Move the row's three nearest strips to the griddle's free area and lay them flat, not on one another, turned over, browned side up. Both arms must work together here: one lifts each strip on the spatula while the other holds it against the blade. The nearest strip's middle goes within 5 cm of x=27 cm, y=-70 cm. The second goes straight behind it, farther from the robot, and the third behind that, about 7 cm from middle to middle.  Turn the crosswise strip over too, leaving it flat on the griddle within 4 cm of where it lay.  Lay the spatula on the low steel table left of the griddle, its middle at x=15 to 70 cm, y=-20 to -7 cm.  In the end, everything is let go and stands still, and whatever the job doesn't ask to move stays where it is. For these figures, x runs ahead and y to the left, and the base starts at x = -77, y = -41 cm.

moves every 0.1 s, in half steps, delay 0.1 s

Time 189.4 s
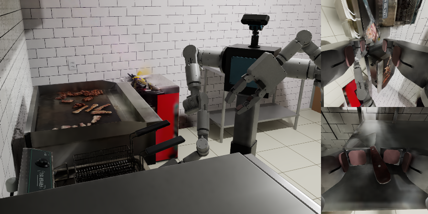C520 R468763611415545474471501596000e564651693 L584621581430570487431429486070e710599560 E500539

hold
hold
hold
hold
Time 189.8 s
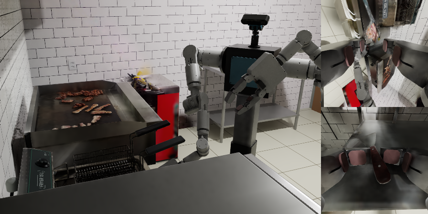C520 R468763611415545474471501596000e564651693 L584621581430570487431429486072e710599560 E500539

hold
hold
hold
hold
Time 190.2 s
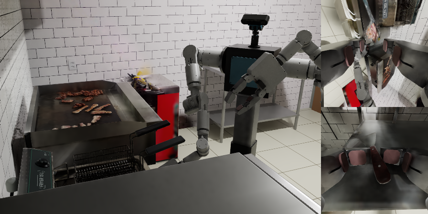C520 R468763611415545474471501596000e564651693 L584621581430570487431429486071e710599560 E500539

hold
hold
hold
hold
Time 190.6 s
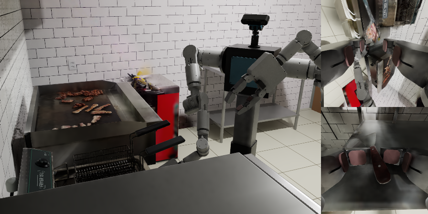C520 R468763611415545474471501596000e564651693 L584621581430570487431429486070e710599560 E500539

hold
hold
hold
hold
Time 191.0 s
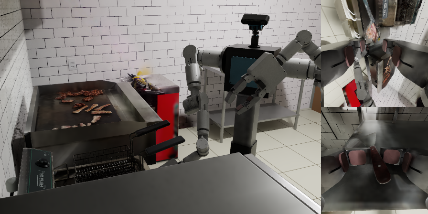C520 R468763611415545474471501596000e564651693 L584621581430570487431429486070e710599560 E500539

hold
hold
R500500500500500500530
R500500500500500500530
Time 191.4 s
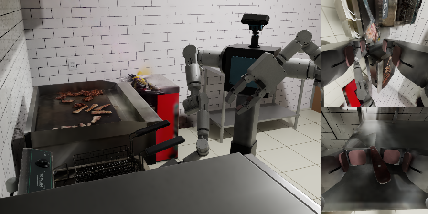C520 R468763611415545474471501596002e564651693 L584621581430570487431429486070e710599560 E500539

R503500500500500500533
R504500502500500500506
R510494503500500500507
R515492504500500500511
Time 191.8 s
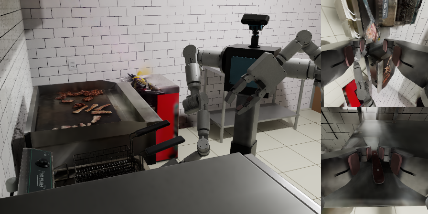C520 R470763611415545474471501596040e563650692 L584621581430570487431429486072e710599560 E500539

R520488503
R523486505
R535474514502500499500
R546468524504500495500
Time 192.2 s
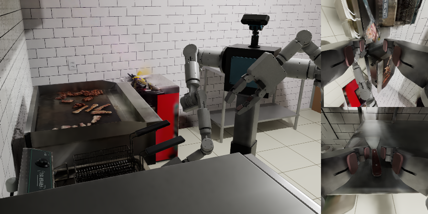C520 R475761613415546474471501596044e559643688 L584621581430570487431429486071e710599560 E500539

R562454529504500492500
R576446534505500489500
R584448528505500489500
R591448524504500488500
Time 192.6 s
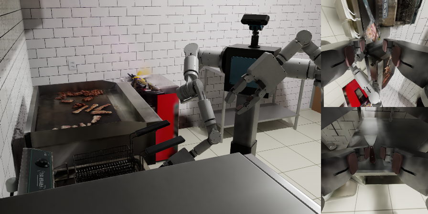C520 R489752621418552477472499596044e553625680 L584621581430570487431429486069e710599560 E500539

R582462518504500488500
R564468511503500490500
R532484504
R510496500
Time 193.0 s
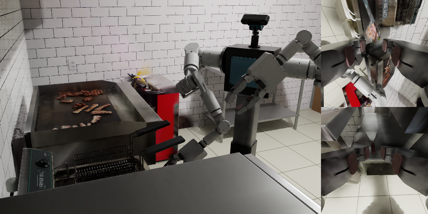C520 R504745624422559478472499596044e552614677 L584621581430570487431429486070e710599560 E500539

hold
hold
hold
hold
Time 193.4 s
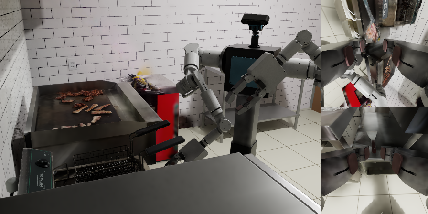C520 R505744624422559478472499596044e551613677 L584621581430570487431429486072e710599560 E500539

hold
hold
hold
hold
